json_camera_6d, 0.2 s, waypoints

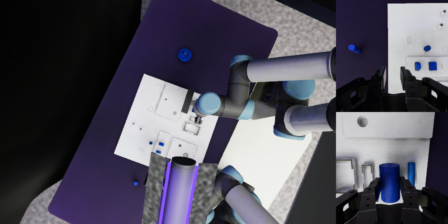R 137 -9 1286, 0 8 100, 30 -95 8, 31. L -48 234 1211, -33 -5 94, 35 -93 7, 24. Camera 1343, 0 -8 -100
{"right": {"position": [0.137, -0.009, 1.286], "rotation": [-0.952, -0.304, 0.026, 0.305, -0.949, 0.076], "gripper": 0.031}, "left": {"position": [-0.048, 0.234, 1.211], "rotation": [-0.875, -0.353, -0.330, 0.350, -0.934, 0.071], "gripper": 0.024}}

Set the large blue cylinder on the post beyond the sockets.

{"right": {"position": [0.136, -0.006, 1.284], "rotation": [-0.952, -0.304, 0.025, 0.306, -0.949, 0.076], "gripper": 0.000}, "left": {"position": [-0.048, 0.234, 1.211], "rotation": [-0.875, -0.353, -0.331, 0.350, -0.934, 0.070], "gripper": 0.024}}
